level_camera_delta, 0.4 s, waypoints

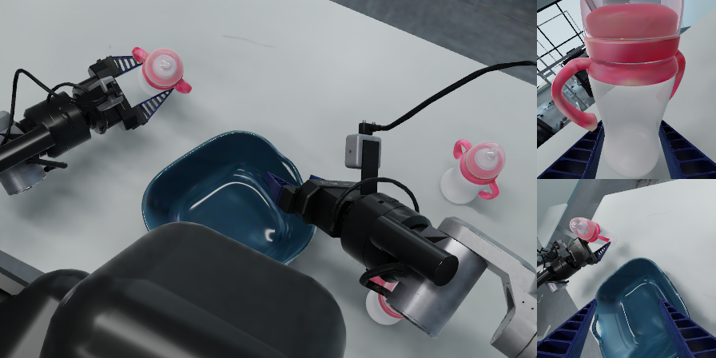R 36 806 266, -53 56 64, 79 59 15, 80. L -188 910 489, 81 16 57, 46 43 -78, 60. Camera 1037, 0 95 31, 100 0 0

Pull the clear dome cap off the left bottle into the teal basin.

R485505520493500500501 L516498500507506506460
